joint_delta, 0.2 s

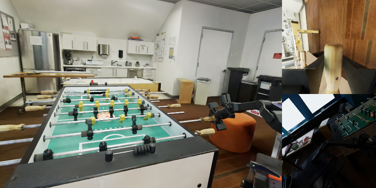R joints -49 149 125 -14 -6 79, 464 -499 75, 59 -52 -62, -53 33 -78, 32. Camera 254 598 478, 59 -77 -24, -78 -62 6

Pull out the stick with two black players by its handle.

R486531571440492489495
